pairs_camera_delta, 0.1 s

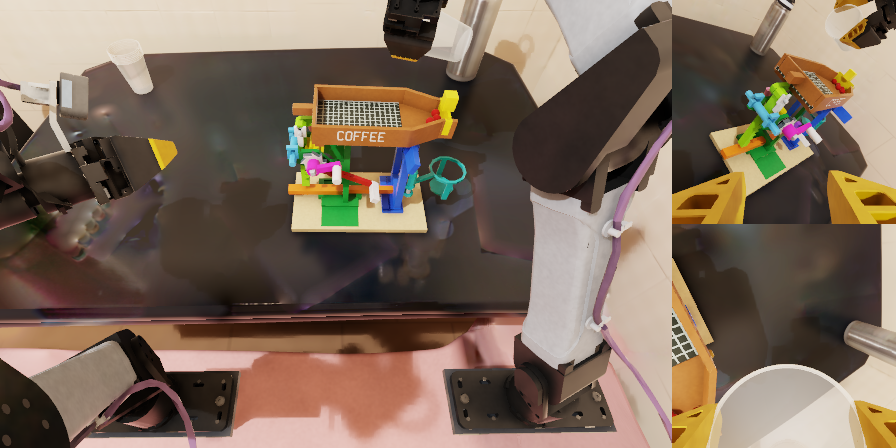R 102 -273 497, 3 10 99, 22 -97 9, 62. L -214 -91 441, 76 -42 50, 60 16 -78, 37. Camera 547, 0 -57 -82

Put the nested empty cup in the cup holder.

R: position x=+2 y=-1 z=+7 rotation rx=-5.6 ry=-13.7 rz=+6.5 grip=-2 | L: position x=+0 y=+0 z=+0 rotation rx=+0.1 ry=+0.0 rz=+0.0 grip=-1
